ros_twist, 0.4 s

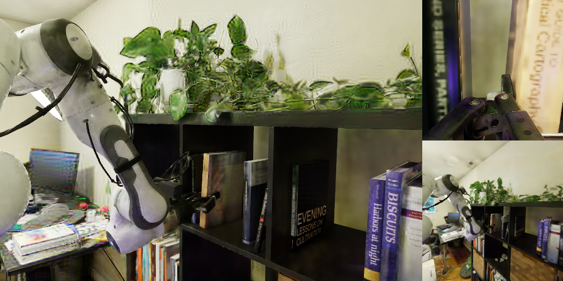R 686 181 106, 97 -9 21, -9 -100 -1, 34. Camera 23 -448 346, 72 69 -7, 70 -72 1

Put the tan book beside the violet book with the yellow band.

twist: {linear: {x: -0.005, y: -0.001, z: 0.000}, angular: {x: -0.01, y: 0.00, z: -0.01}}
gripper: {position: 0.035}
